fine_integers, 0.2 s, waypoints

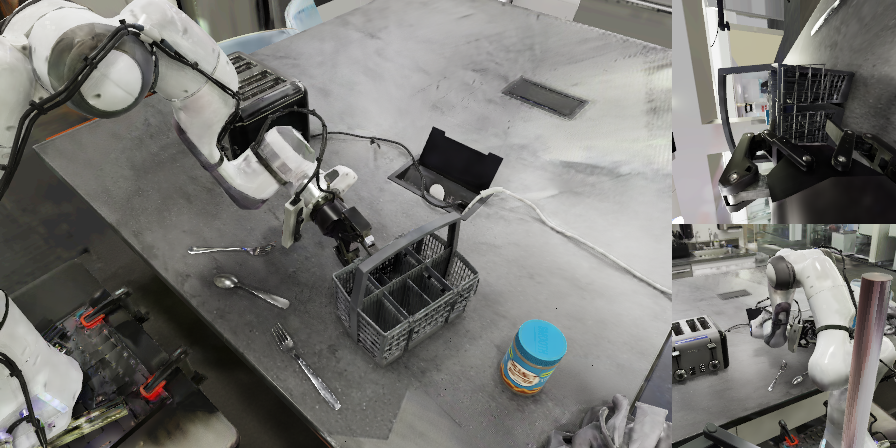R 527 -309 79, -23 -95 -22, 5 22 -97, 88. Camera 67 -619 765, 52 46 -72, 66 -75 0
52670,-30915,7929,-2760,-23271,18501,8774

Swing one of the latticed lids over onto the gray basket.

52305,-31126,7754,-2757,-23372,18351,4772
